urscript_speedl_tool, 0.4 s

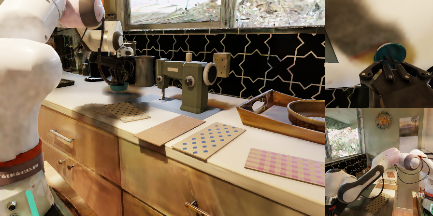R -236 254 1287, 3 97 25, -84 -11 53, 20. Camera 293, 0 29 96, 100 0 0

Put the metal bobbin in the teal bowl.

speedl(in_tool([0.006, -0.002, 0.021, 0.00, 0.00, 0.00]), a=5)
rq_move(254)
